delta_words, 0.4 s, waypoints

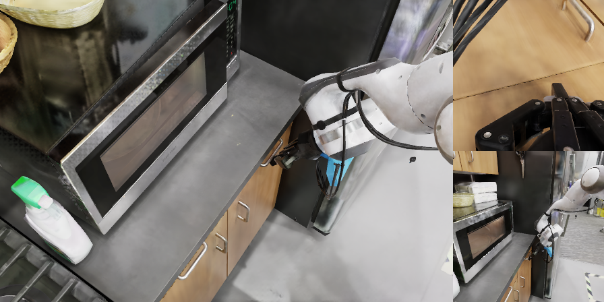R 124 1019 601, -64 77 9, -50 -32 -80, 0. Camera 904, 0 85 53, 100 0 0

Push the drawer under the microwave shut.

R right 50 up 14 near 48 tipleft 1
